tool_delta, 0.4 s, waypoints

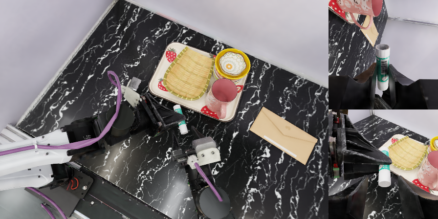R 51 547 119, -25 5 97, 97 1 25, 49. L 37 555 160, 81 34 48, 31 -94 15, 19. Camera 766, 0 95 31, 100 0 0

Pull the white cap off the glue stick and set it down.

R498502500499499500451 L503500501500502500481
